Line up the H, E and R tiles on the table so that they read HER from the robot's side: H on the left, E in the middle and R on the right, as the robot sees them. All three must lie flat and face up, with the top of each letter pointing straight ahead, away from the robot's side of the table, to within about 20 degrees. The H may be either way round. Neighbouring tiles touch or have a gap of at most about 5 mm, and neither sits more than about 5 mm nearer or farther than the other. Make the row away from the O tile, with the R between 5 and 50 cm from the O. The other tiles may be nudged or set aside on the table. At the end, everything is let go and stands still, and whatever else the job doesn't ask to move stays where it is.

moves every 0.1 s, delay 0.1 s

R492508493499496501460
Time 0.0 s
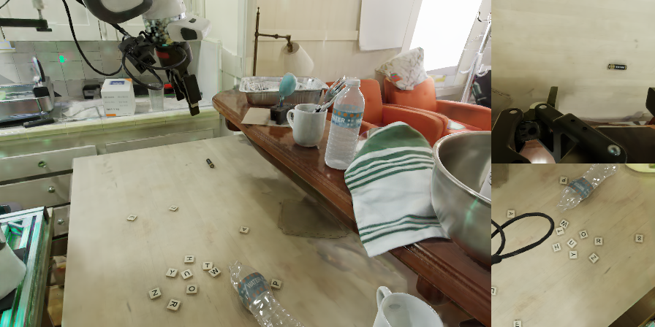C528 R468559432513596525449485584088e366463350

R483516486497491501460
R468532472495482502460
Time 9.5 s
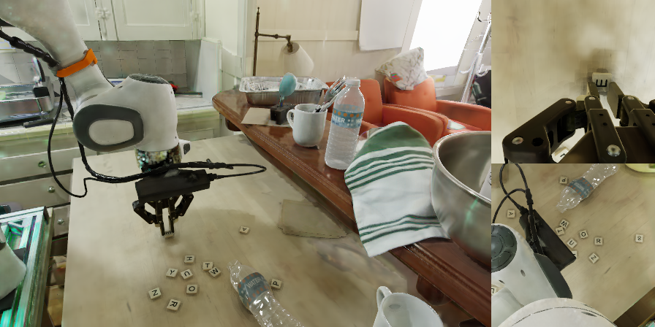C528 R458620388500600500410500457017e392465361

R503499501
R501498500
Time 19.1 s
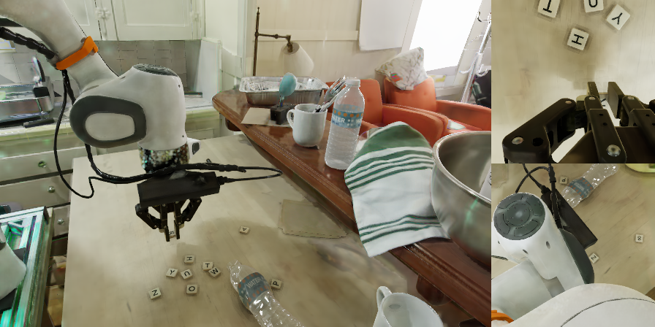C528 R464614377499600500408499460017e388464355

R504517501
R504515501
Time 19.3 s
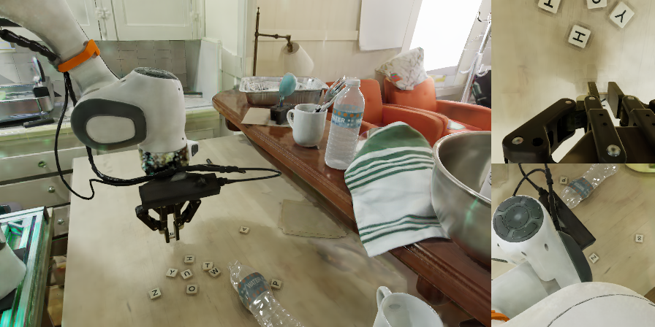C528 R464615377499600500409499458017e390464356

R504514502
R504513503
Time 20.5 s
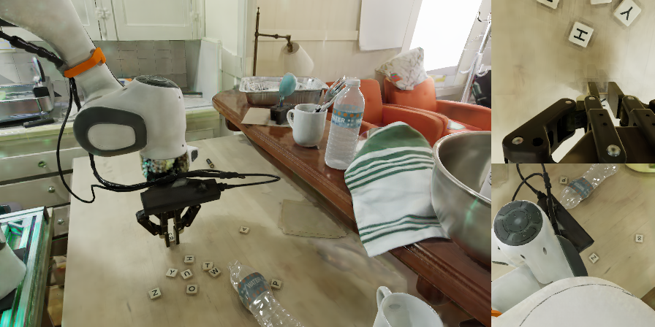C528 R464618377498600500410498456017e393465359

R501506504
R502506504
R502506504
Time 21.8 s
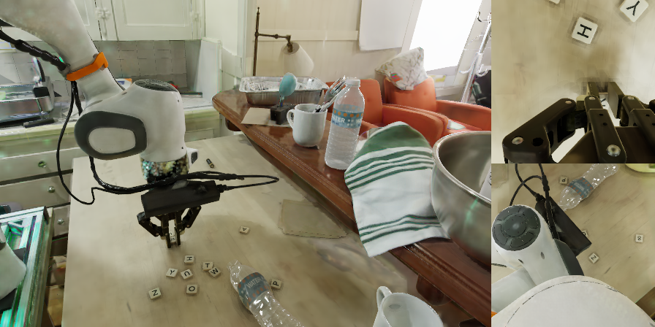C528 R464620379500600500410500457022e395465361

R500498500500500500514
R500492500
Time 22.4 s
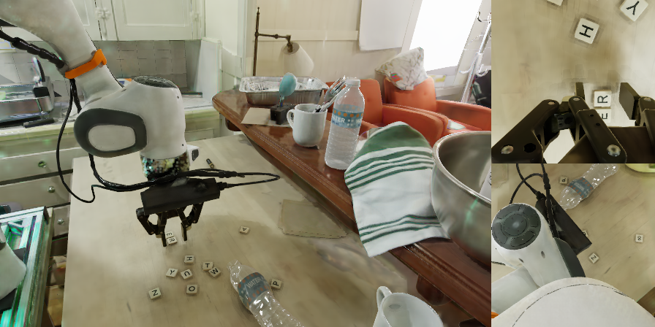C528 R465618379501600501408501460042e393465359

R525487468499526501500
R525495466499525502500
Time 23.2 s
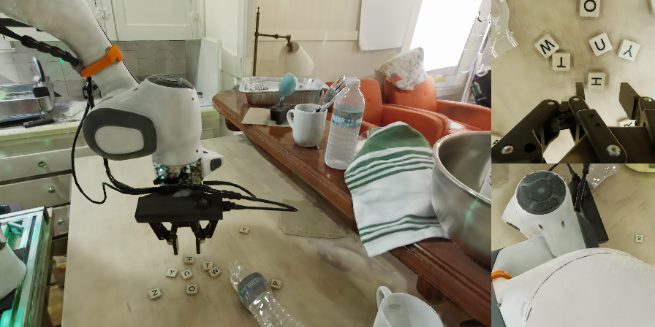C528 R474616368501600501400501493042e396466359

R504510500
R504509500
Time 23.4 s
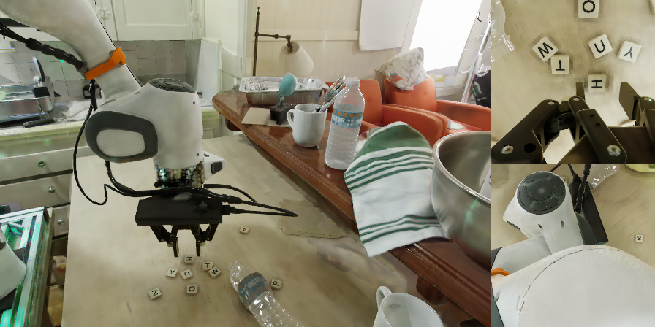C528 R474618368501600501400501495042e397466360

R503508500
R503507500
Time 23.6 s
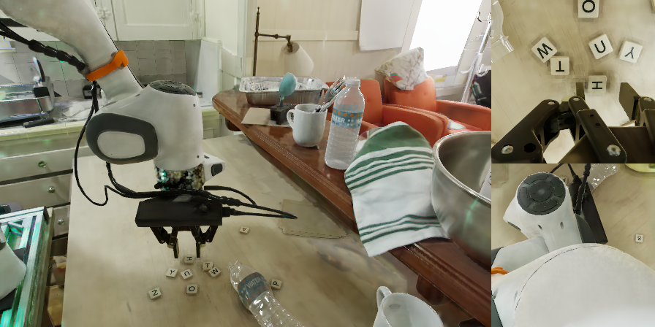C528 R474619368500600501400501495042e398466360

R502507500
R502506500
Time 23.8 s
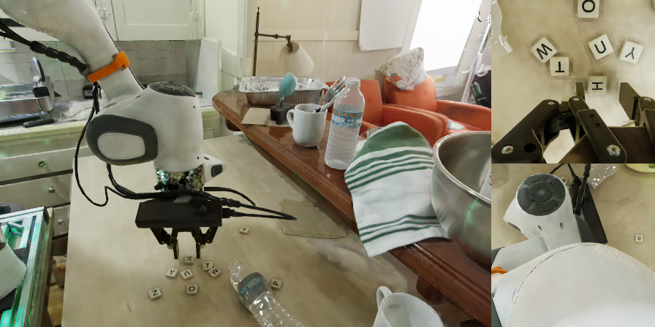C528 R474619368500600501400500495042e399466361

R501506499
R501505499
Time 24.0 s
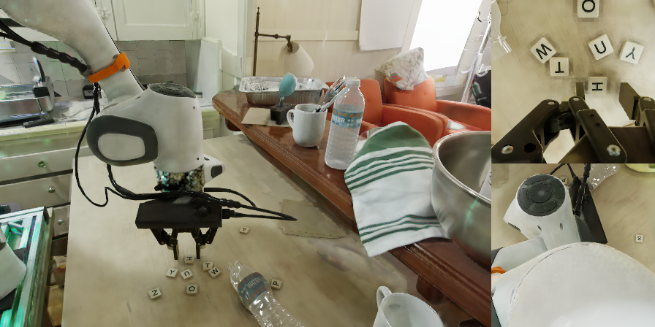C528 R474619368500600501400500495042e399467361

R502504500
R502504500
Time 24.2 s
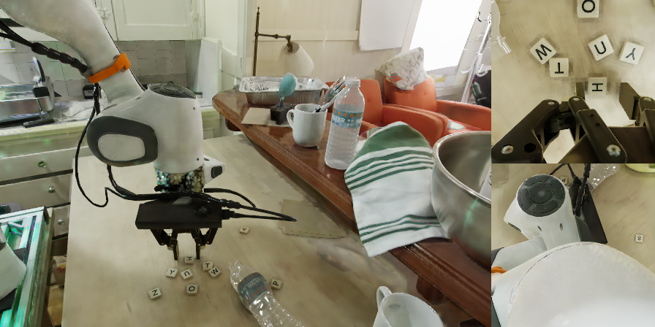C528 R474620368500600500400500495042e399467361

R502504500
R502504500
R502503499
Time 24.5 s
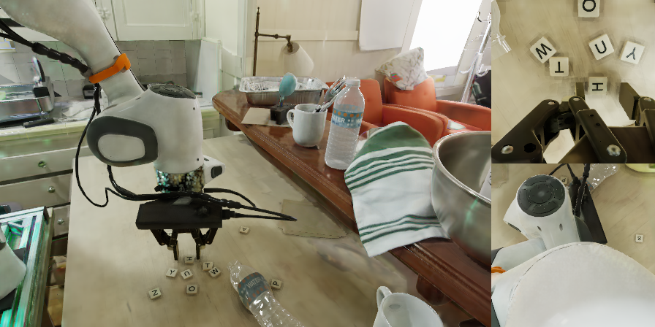C528 R474620368500600501400500494042e399467361

R502502498
R502501498
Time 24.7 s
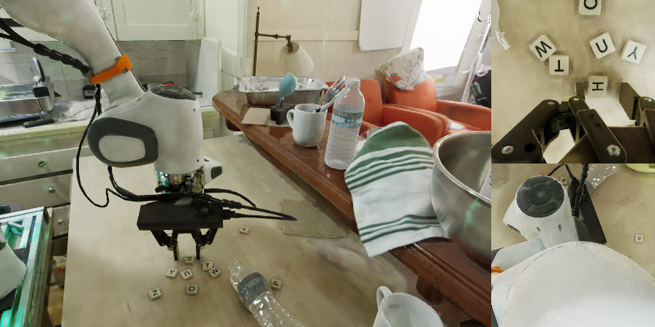C528 R474621369500600501400500493042e400467362

R502500498
hold
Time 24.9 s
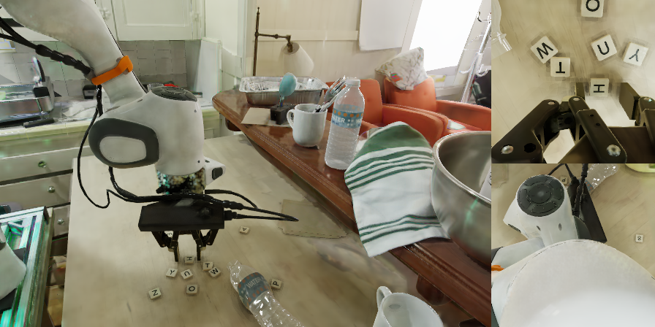C528 R474621368500600500400500492042e401467362

hold
hold
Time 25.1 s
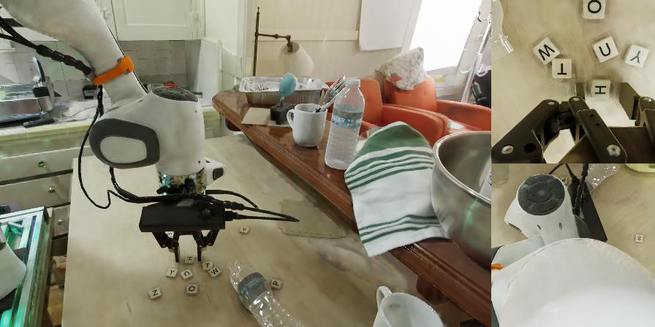C528 R474621368500600500400500492042e401467362

hold
hold
R499500500500501500460
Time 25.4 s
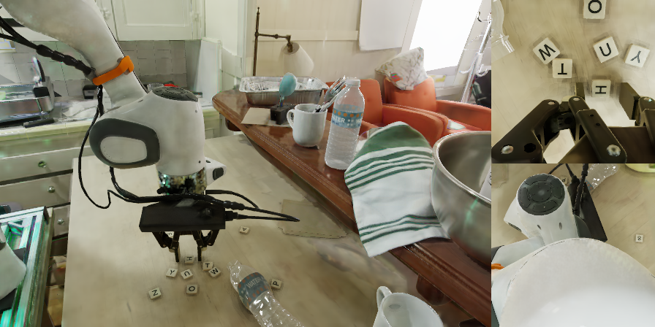C528 R474621368500600500400500492042e401467362

R499500500500501501460
R499500500500500501463
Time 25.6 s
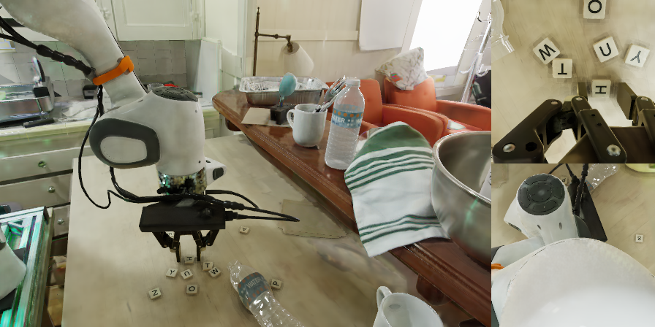C528 R474621368500600500400500492032e401467362

R499500500500500501473
R499493500500500501483
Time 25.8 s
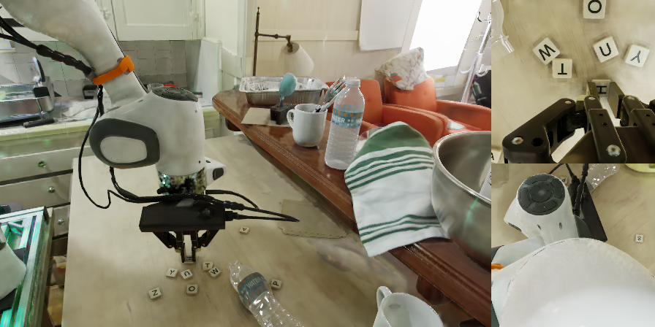C528 R474621368500600500400500493017e401467362

R499486500500500501483
R493477509500497501483
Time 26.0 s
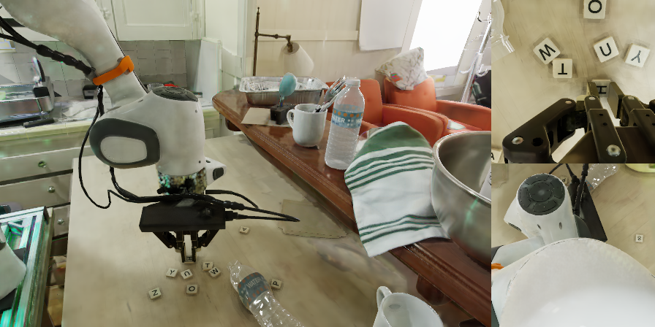C528 R475621368500600500400500493017e401467362

R486470516499493500490
R475472531499487500490
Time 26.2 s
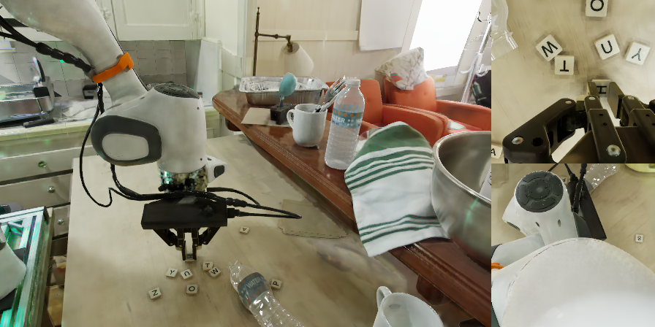C528 R475619369500600500400500490017e399467361

R464478544500483500490
R455487553500480500490
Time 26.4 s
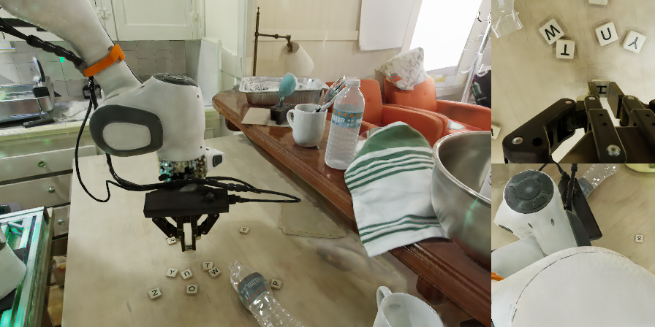C528 R473615373500600500401500483017e395465359

R451493555500478500490
R457500545500481500490
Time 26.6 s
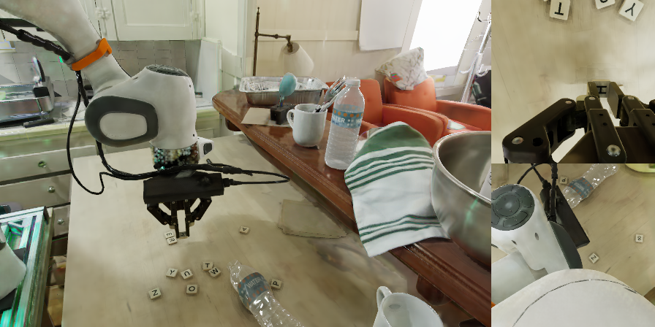C528 R468614381500600500404500473017e392464359

R465505535499484500490
R479509519499490499490
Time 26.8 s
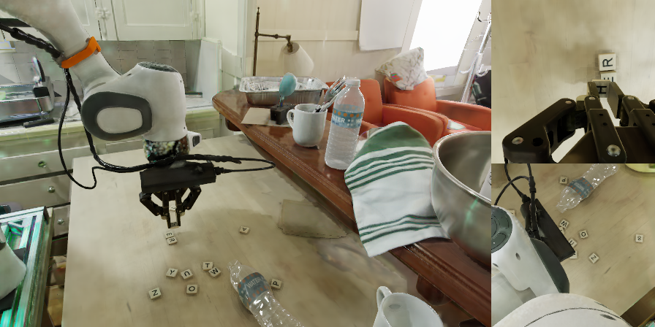C528 R461614389499600500407499463017e389464359

R489510508500494498490
R496511501500497498490
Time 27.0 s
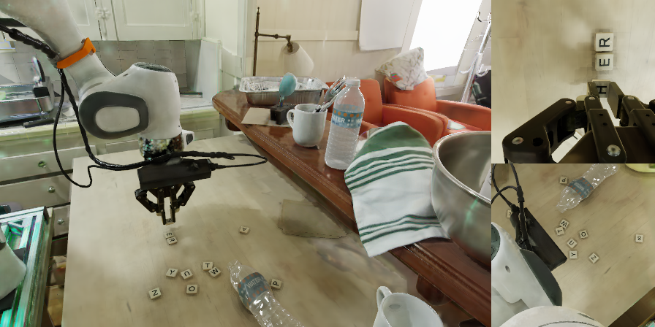C528 R458615393499600500409499459017e389464360

R498511499
R498510499
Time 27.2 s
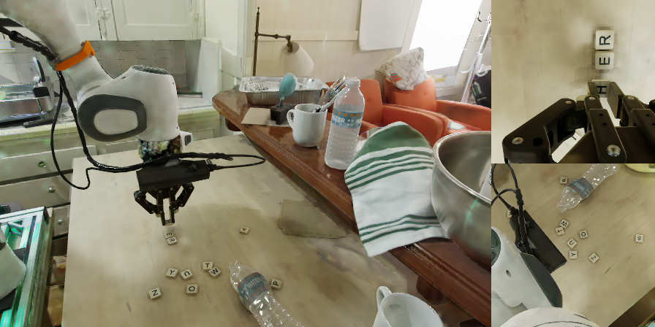C528 R458617393499600500409499458017e390464361

R498509500
R498508500
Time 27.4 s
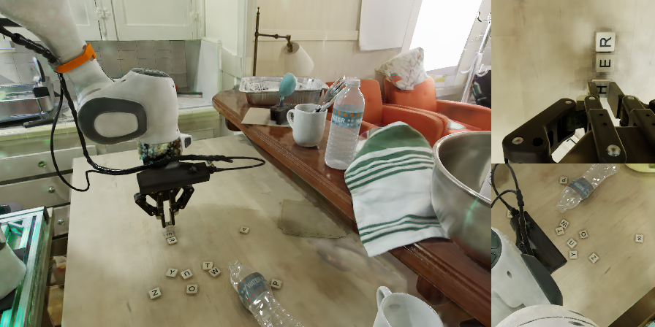C528 R458618392499600500409499458017e391464361

R498507501
R498505501
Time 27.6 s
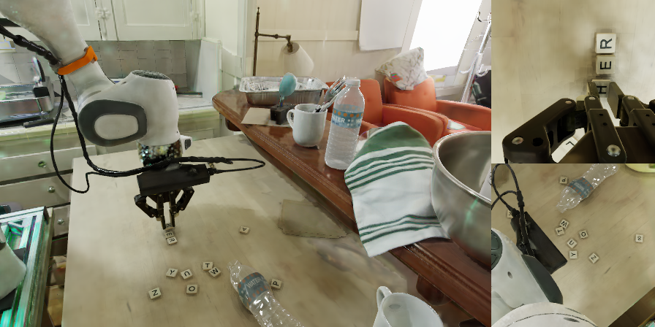C528 R458619392499600500409499458017e392465362

R498504502
R498503501
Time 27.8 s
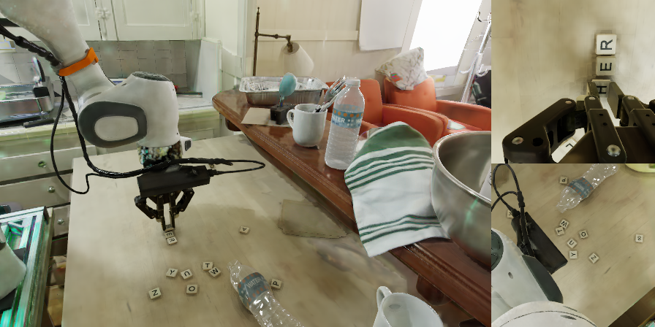C528 R458619392499600500409499458017e392465363

R499502499
R499502498
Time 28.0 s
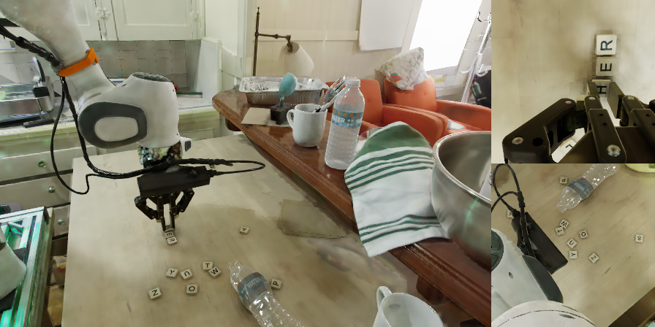C528 R458620392499600500409499458017e393465363

R500501497
R500501497
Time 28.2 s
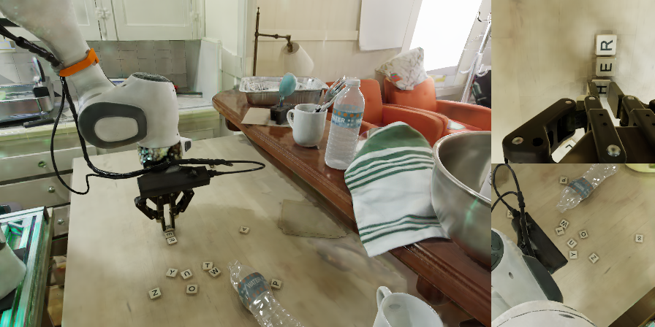C528 R458620392499600500409499458017e393465363

R499501497
R499501498
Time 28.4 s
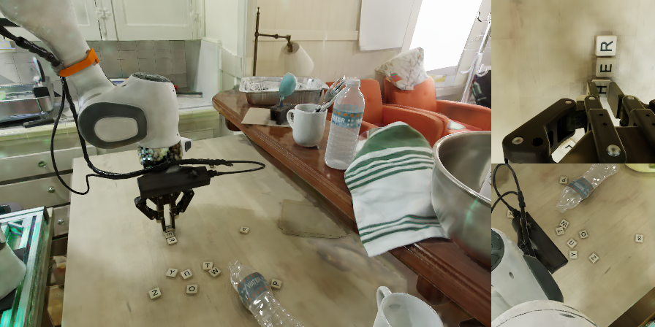C528 R458620392499600500409499458017e393465363

R499501498
R499501498
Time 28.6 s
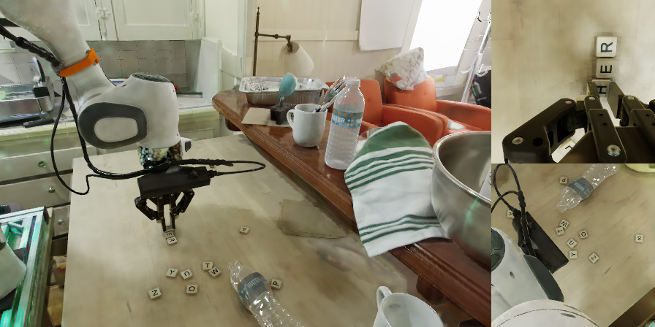C528 R458620391500600500410500457017e393465363

R498501500
R498501501
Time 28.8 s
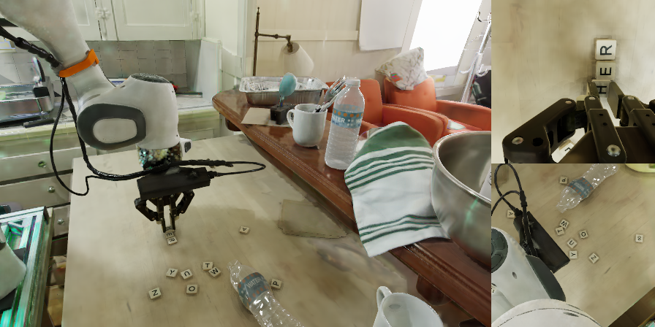C528 R458620391500600500410500457017e393465363

R498500502
hold
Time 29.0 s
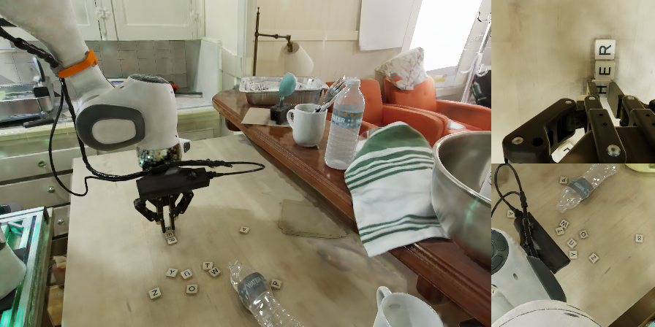C528 R458620391500600500410500457017e393465363

hold
hold
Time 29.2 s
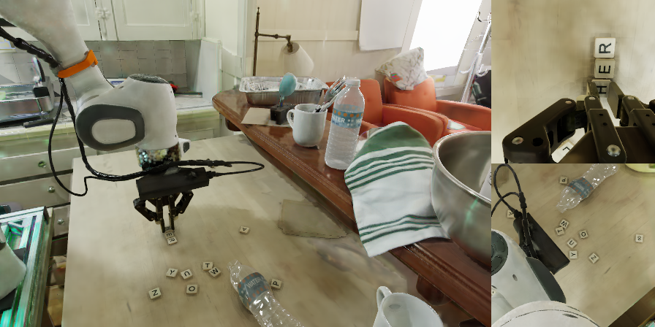C528 R458620391500600500410500457017e393465363

hold
R499499499
R497499498500501500490
R497499499
R498499499
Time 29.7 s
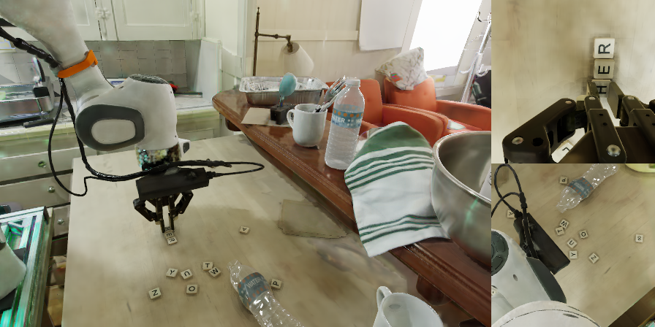C528 R458620391500600500410500457017e393465363

hold
hold
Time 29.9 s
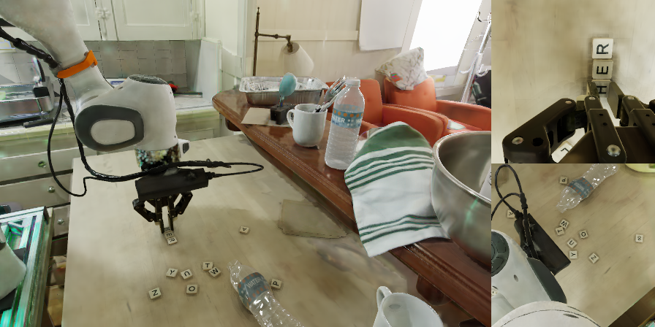C528 R457620391500600500410500457017e393465363

hold
hold
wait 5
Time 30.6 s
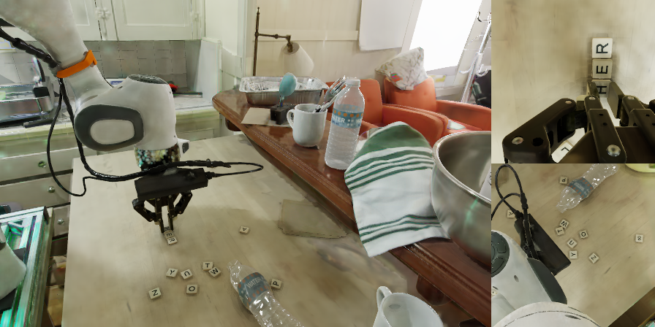C528 R457620391500600500410500457017e392465362

hold
R500500500500500500524
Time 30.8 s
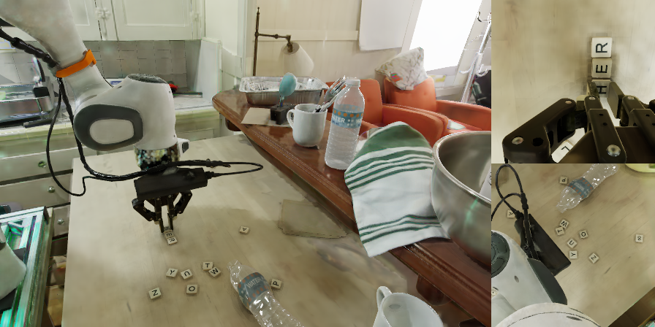C528 R457620391500600500409500458017e392465362

R500501500499500500524
R500501500499500500524
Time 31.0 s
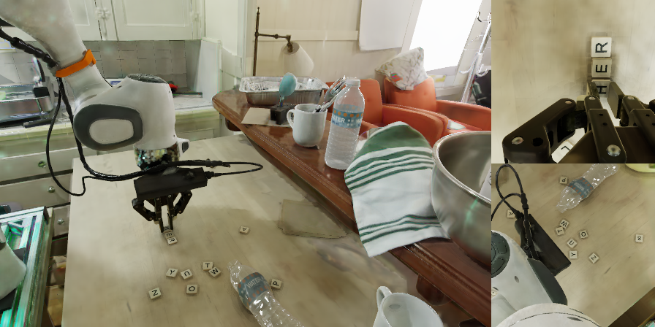C528 R457620391500600500409500458022e392465362

R501500500499500500514
R501494500
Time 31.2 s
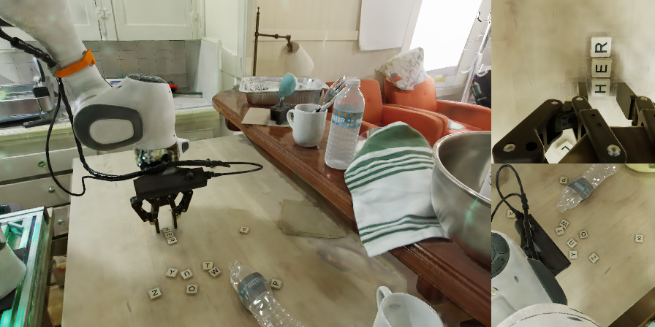C528 R457620391500600500409500458039e392465362

R501488500
R500472500
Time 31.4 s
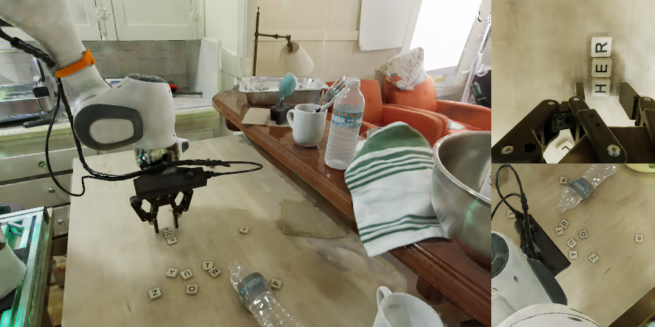C528 R457620391501600500409501458042e392465362

R499458499
R499447499
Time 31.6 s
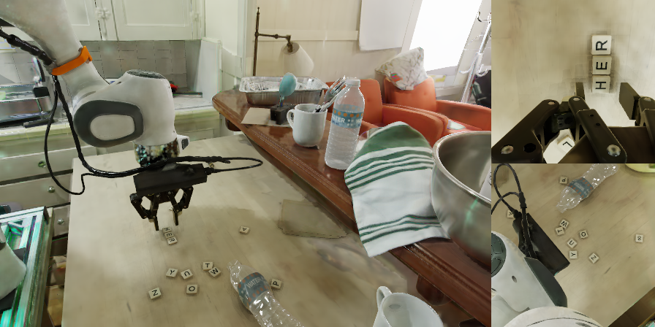C528 R457617391501600500409500458042e389464360

R500440499
R499447499
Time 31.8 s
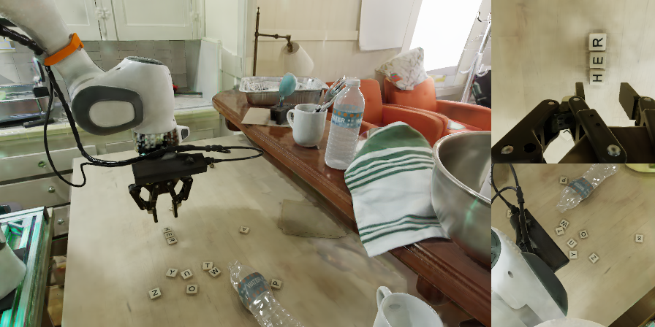C528 R457610391500600500409500458042e383463355

R499456499
R498473499
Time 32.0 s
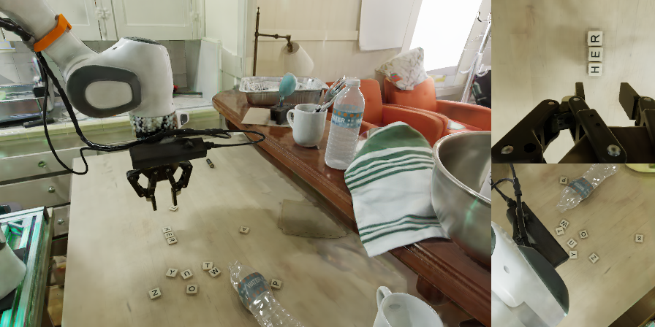C528 R458602392501600501409501458042e376463349

R498486498
R499494498
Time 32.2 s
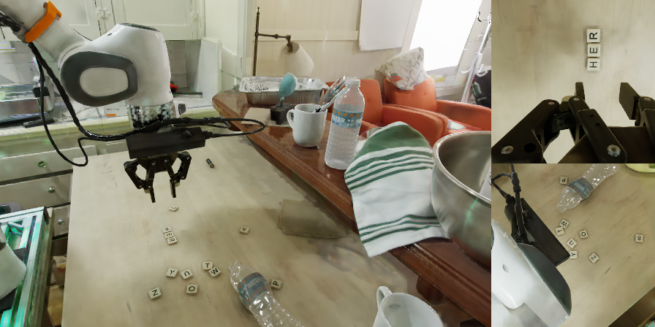C528 R457598392501600502409502458042e372463346

R499499498
R499500498
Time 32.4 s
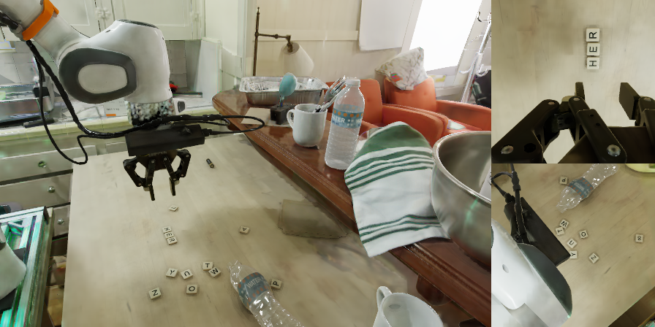C528 R457597392501600502409502458042e371463345

hold
hold
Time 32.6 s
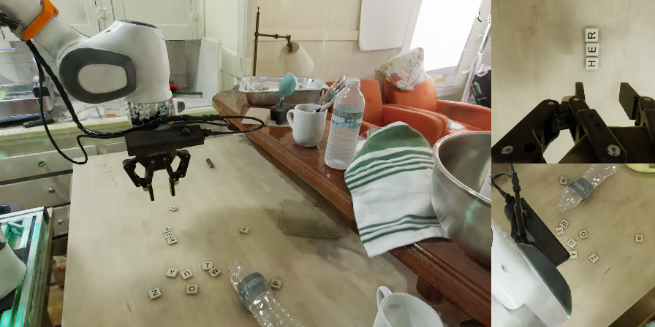C528 R457597392501600501409501458042e371463346

R502499499
R503499500
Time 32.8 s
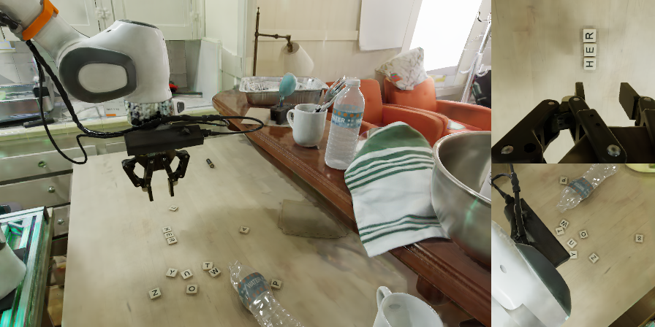C528 R456597391500600500409501458042e371463346

R503499500
R502500500
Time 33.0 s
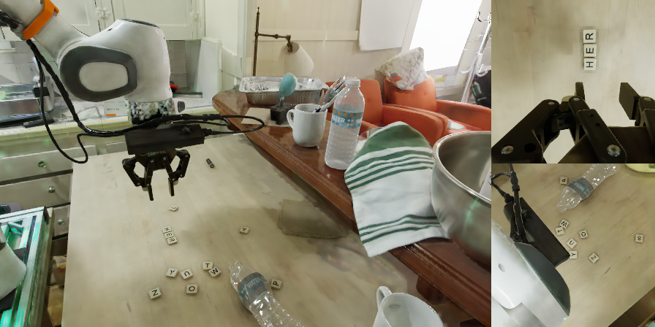C528 R457597391500600500409500458042e371463346

hold
R501502500
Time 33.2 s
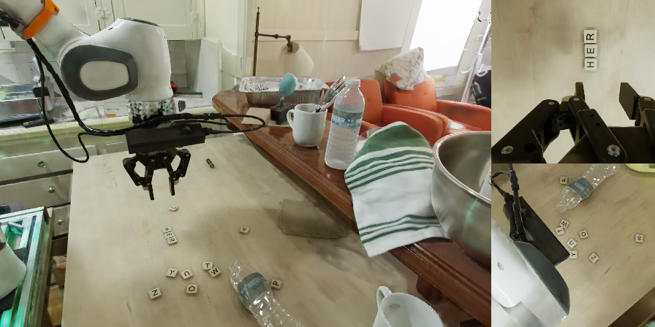C528 R457597391500600500409500458042e371463346

hold
hold
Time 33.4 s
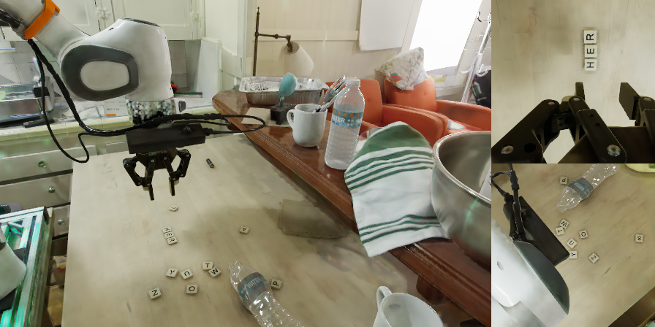C528 R457597391500600500409500458042e372463346

hold
hold
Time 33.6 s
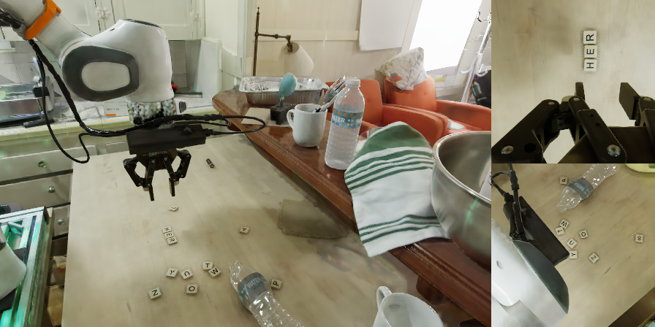C528 R457597391500600499409500458042e372463346

hold
hold
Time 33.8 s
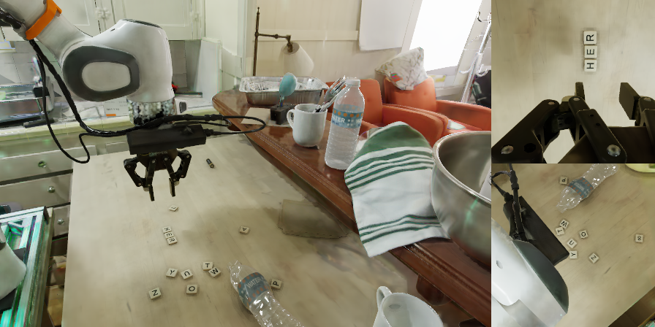C528 R457597391500600499409500458042e372463347

hold
hold
